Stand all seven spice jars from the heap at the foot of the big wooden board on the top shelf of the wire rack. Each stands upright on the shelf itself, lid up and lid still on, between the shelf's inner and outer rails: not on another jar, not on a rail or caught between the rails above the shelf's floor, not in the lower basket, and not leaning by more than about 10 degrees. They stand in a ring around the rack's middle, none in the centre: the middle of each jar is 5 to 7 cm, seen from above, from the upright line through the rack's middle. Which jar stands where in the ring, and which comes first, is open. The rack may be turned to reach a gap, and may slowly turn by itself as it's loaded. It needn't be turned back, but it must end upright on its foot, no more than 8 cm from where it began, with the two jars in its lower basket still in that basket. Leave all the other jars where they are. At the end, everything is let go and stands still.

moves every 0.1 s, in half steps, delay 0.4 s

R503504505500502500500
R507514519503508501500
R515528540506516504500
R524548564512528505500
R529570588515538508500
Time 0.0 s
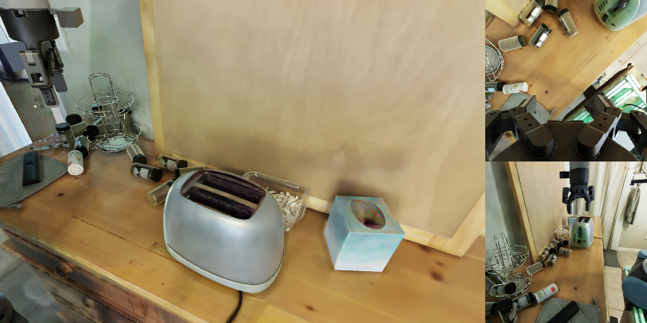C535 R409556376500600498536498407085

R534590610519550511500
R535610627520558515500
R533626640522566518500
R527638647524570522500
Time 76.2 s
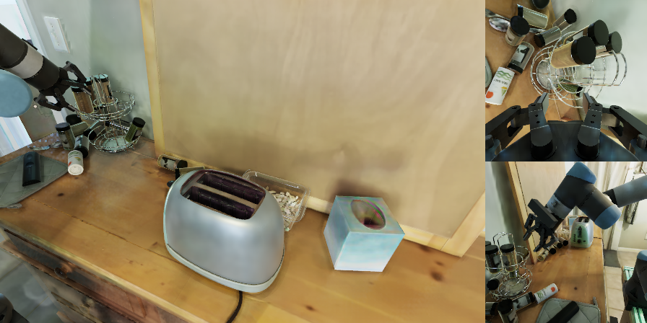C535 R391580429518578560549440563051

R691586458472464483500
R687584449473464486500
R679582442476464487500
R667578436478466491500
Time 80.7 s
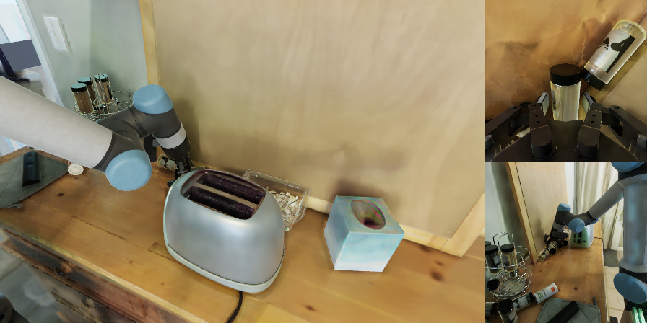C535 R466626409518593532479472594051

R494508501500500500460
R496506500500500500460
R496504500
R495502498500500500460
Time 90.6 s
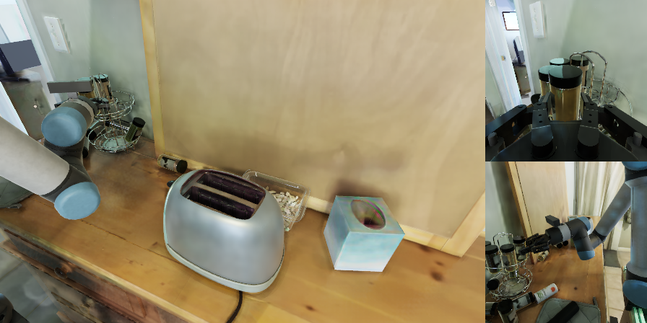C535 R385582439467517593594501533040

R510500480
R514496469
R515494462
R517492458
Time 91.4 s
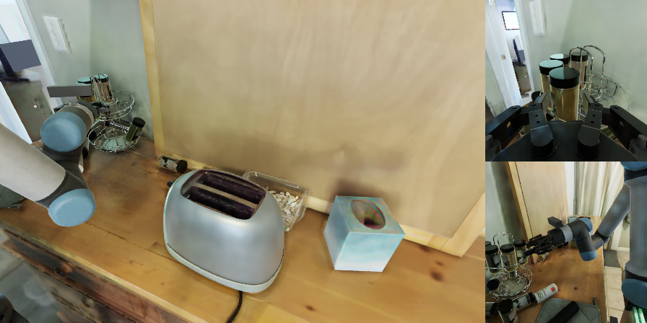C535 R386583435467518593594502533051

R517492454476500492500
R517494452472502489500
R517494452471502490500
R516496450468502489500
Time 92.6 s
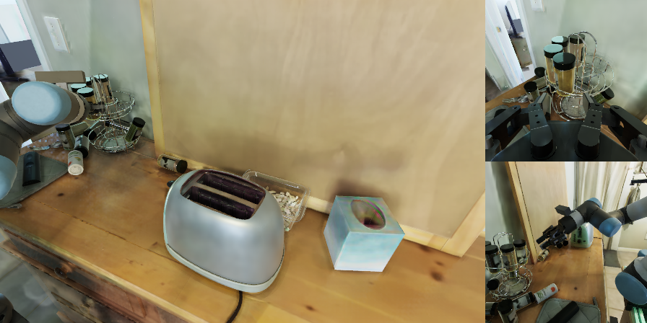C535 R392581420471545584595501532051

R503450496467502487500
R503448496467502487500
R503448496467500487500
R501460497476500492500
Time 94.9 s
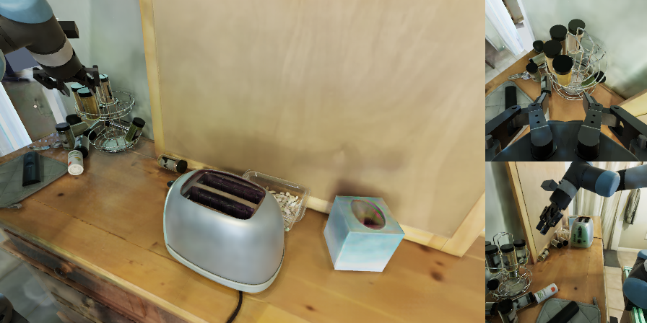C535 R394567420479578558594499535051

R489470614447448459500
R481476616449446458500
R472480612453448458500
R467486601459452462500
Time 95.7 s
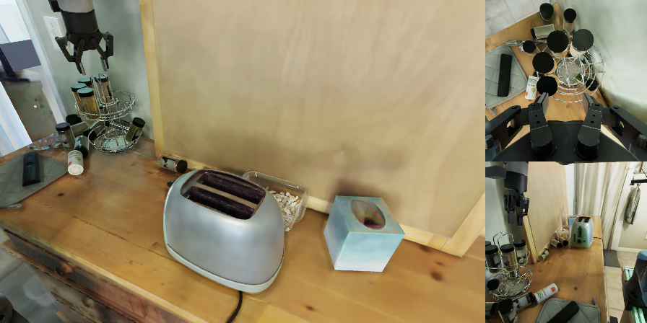C535 R394559444492599514572496569051

R495502512496494495500
R496502506
hold
hold
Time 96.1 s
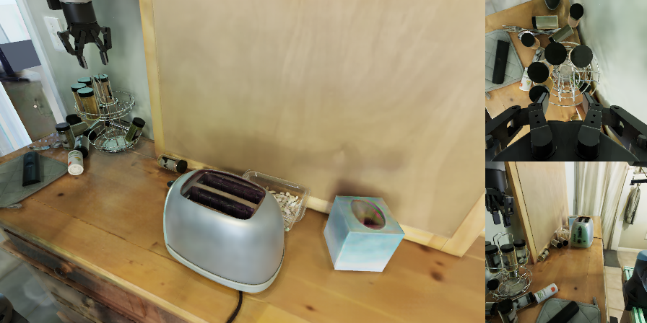C535 R391558451501600505563496577051

hold
hold
hold
hold
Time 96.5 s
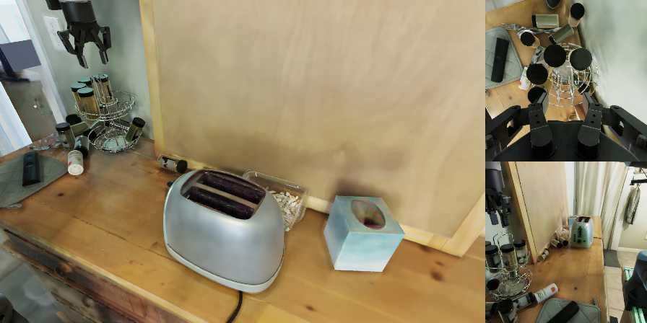C535 R390558452502600504563496578051

hold
R500512500500500500495
R500524500499498498495
R498534501499498498495
R498534501
R498536501
R500534500
R500534500
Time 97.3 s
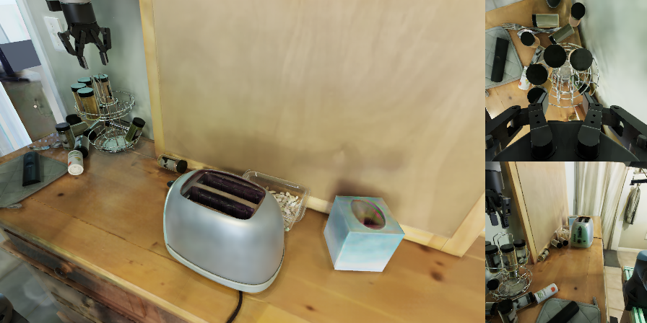C535 R390559452502600504562496578049

R500534500
R500532500
R500528500
R500522500
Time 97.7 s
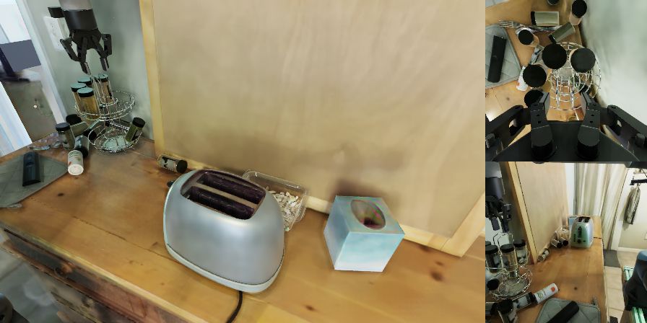C535 R390564452502600503562496579046

R500516500500500500489
R500512500500500500489
R500510500500508500489
R500508500500516500490
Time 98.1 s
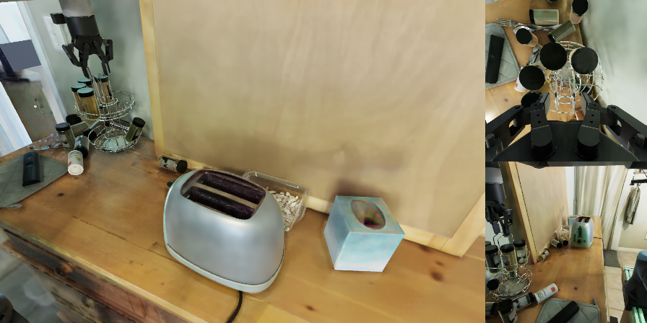C535 R390567452502600503562496579046

R499506498500528500500
R499504498501538502500
R498504496501548502500
R498504496503556501500
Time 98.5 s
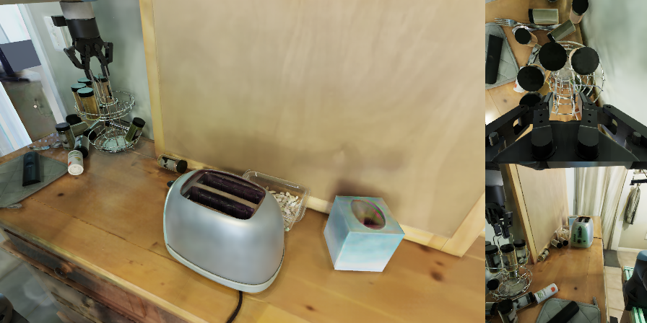C535 R390568452502600503563496578035

R497504495503562501500
R496502493503564501500
R496500493504566503500
R495500494504566503500
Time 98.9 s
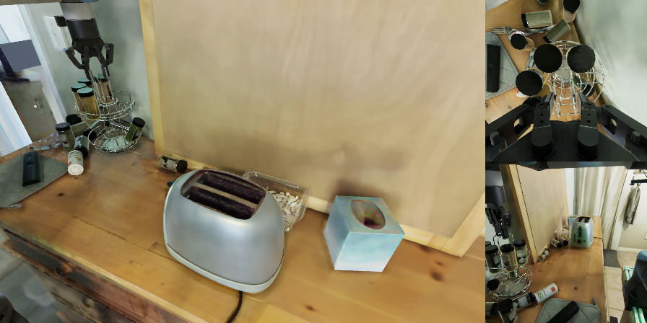C535 R390569452502600503574496567035

R495498494502568504500
R495498494502568504500
R495498494502568504500
R492498493501568502500
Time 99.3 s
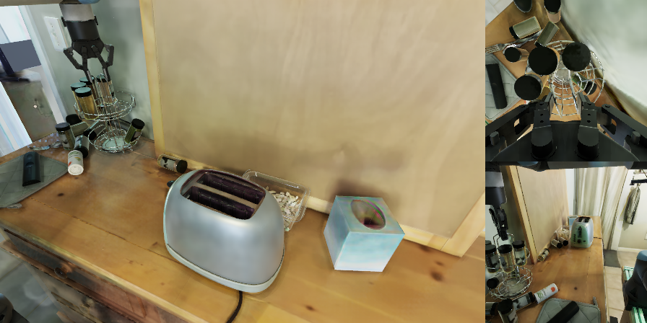C535 R390569452503600503589496545035

R492498493503568501500
R492498493503568501500
R492498493503568501500
R493498495504568503500
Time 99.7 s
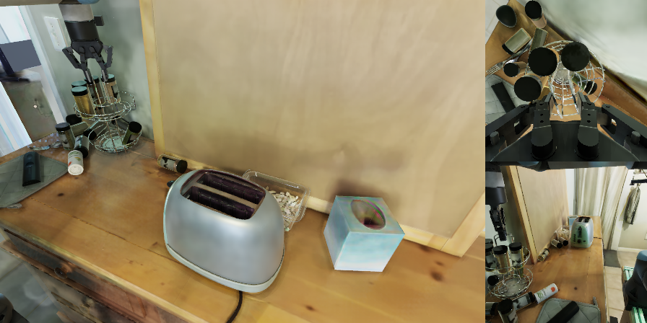C535 R390569452502600503598497518035

R491498495504568503500
R491498495504568503500
R492498497502568504500
R492498497502568504500
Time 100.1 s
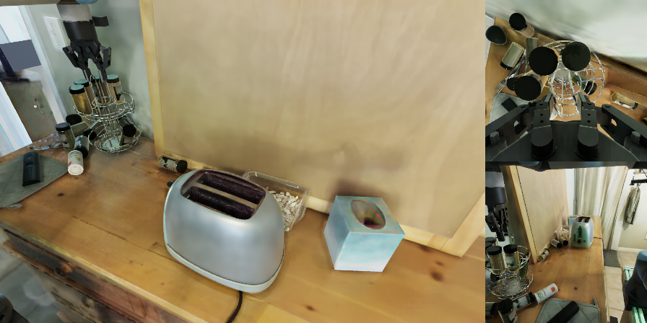C535 R389569451503600503599498490035

R492498497502568504500
R490498498501568502500
R491498500503568501500
R491496500503568501500
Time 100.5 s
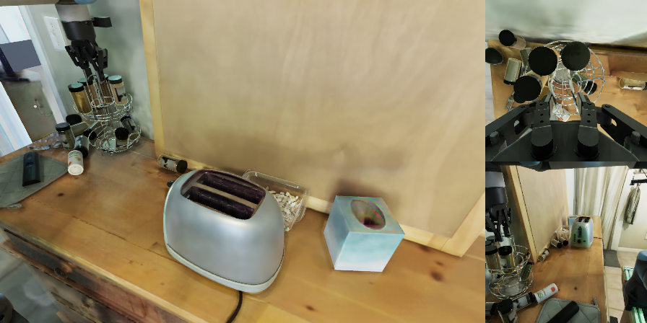C535 R388569451502600503593499462035

R492496502503568501500
R492496502504568503500
R492496502504568503500
R493498504504568503500
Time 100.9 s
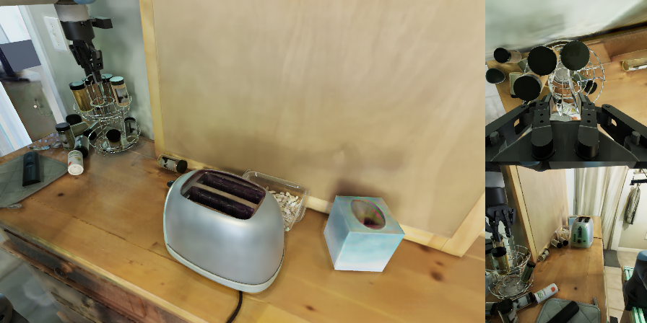C535 R387569451502600503581500441035

R493498504504568503500
R494498505504568503500
R495498504503560501500
R495498504501552502500
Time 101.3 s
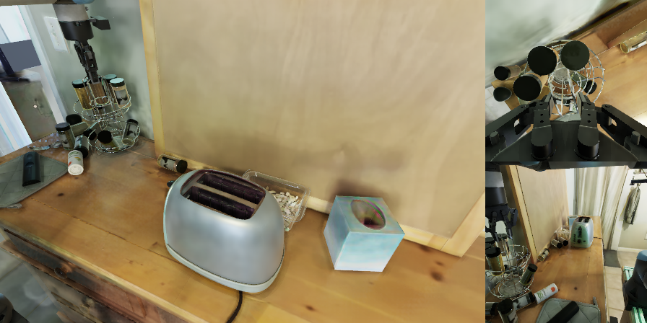C535 R386569451503600503558501419035

R497498504501536502500
R499498503501522502500
R499498503500512500500
hold
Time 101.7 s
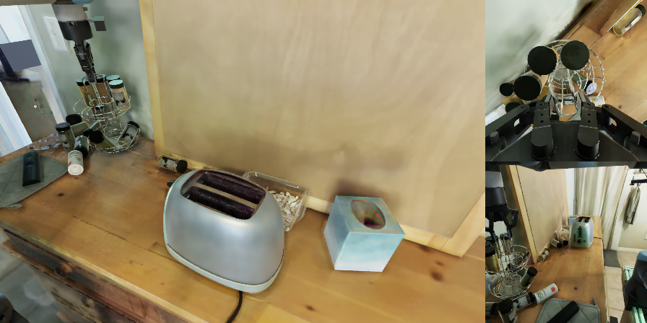C535 R386569451503600504534502406035

hold
hold
hold
hold
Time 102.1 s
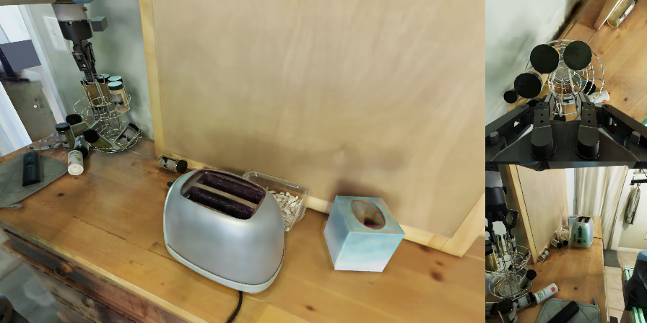C535 R385569451502600503526503403035

R499496498500500500518
R499494498500500500518
R499484498500500500518
R499472498500500500518
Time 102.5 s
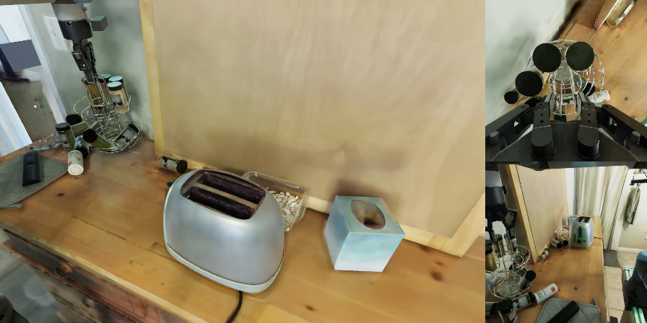C535 R385569452503600503525502403035

R499464498500500500506
R498458496
R496458493502508499500
R495458489504518500500
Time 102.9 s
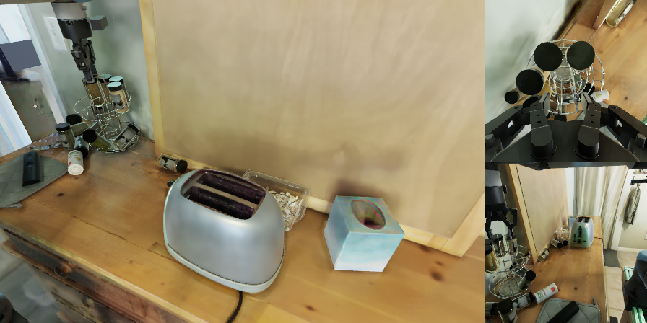C535 R385568452503600503525502403050

R492460484508532498500
R489460477510544497500
R487460473512552497500
R485464469512558497500
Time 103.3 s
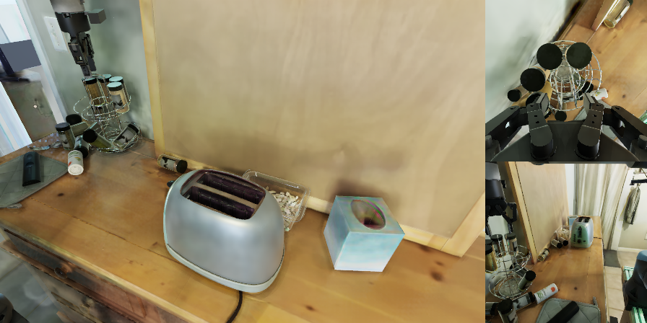C535 R385563451503600503523502403053

R487466469512560497500
R486466467512562497500
R486466467511562495500
R486466467511562495500
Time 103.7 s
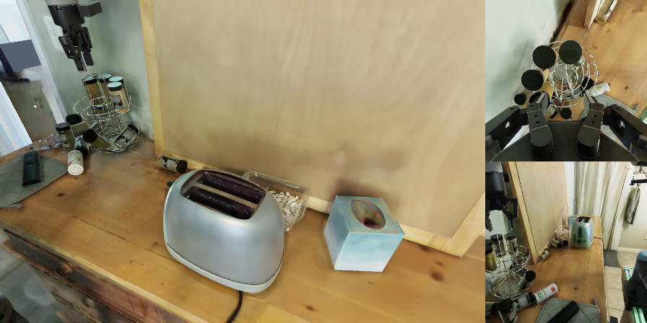C535 R384559449504600506508506400053

R486468467511562495500
R486468467513564496500
R486468467513564496500
R486468467513564496500
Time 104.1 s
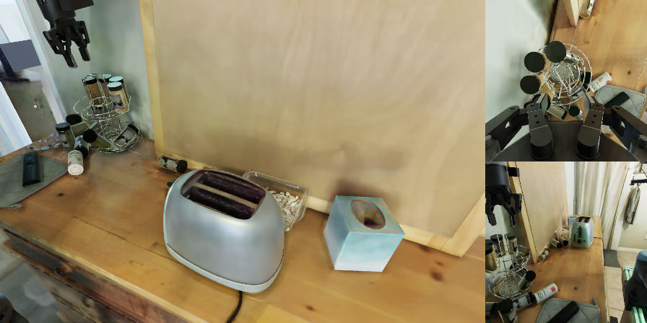C535 R382555445509599509479511403053

R486468467512562497500
R486468467512562497500
R485468465512562497500
R485470465512562497500
